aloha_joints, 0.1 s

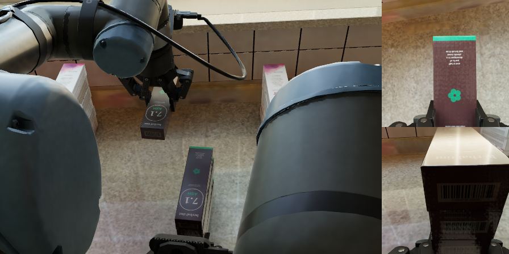R joints -15 -127 -134 6 28 74, 470 28 31, 89 -13 -44, -14 -99 0, 44. L joints -97 -120 -80 -61 91 1, 699 83 159, 17 -2 -98, -15 -99 0, 43. Camera -4 -6 756, 73 4 -69, 0 -100 -5
[-1.695, -2.100, -1.399, -1.064, 1.588, 0.020, 0.49, -0.253, -2.222, -2.341, 0.098, 0.490, 1.296, 0.50]

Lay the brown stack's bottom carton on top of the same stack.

[-1.695, -2.100, -1.399, -1.064, 1.588, 0.020, 0.04, -0.319, -2.272, -2.248, 0.168, 0.510, 1.167, 0.05]
